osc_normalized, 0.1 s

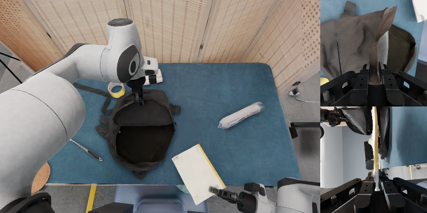R 212 -210 92, 25 97 -5, -5 -4 -100, 5. L 525 123 243, -22 -9 -97, -96 -16 24, 15. Camera 216 2 888, 41 5 -91, 10 -99 -1

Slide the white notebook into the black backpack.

[0.081, 0.057, 0.083, -0.041, 0.064, 0.081, 0.99, 0.000, 0.000, 0.000, 0.000, 0.000, 0.000, 1.00]
